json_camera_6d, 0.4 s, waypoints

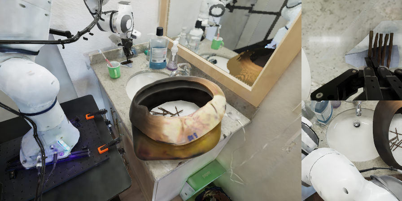R -157 -281 1059, -4 73 68, -50 -60 62, 4. Camera 565, 3 -72 -69
{"arm": {"position": [-0.157, -0.281, 1.059], "rotation": [-0.865, 0.320, -0.387, -0.501, -0.605, 0.619], "gripper": 0.004}}

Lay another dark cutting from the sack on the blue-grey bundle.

{"arm": {"position": [-0.157, -0.279, 1.067], "rotation": [-0.867, 0.313, -0.389, -0.497, -0.608, 0.619], "gripper": 0.000}}
